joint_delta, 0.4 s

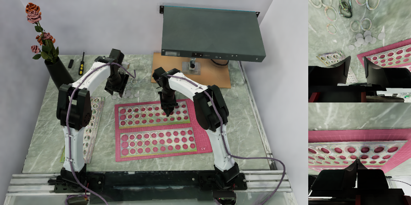R joints 31 129 102 -63 0 26, 331 -86 20, -1 -1 -100, 8 -100 1, 0. L joints -18 124 104 -56 -1 -1, 426 171 63, 25 -7 -97, -29 -96 -1, 44. Camera -170 6 949, 52 -2 -85, -2 -100 1

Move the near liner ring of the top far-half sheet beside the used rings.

R499497487508499496500 L454453423424497466501
